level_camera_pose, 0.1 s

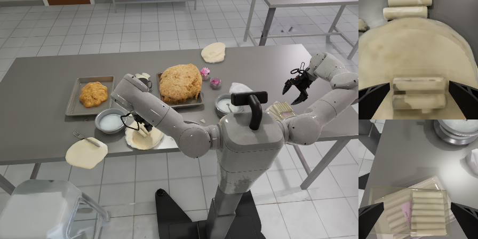R 642 953 1017, -43 90 -11, -25 0 97, 89. L -198 1050 884, 14 98 11, 66 0 -75, 89. Camera 1125, 0 75 67, 100 0 0
R660738504457590489475500597089 L451763471514598511566500425089

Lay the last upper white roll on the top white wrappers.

R661738504457590489475500597090 L450762471513598511566500425090
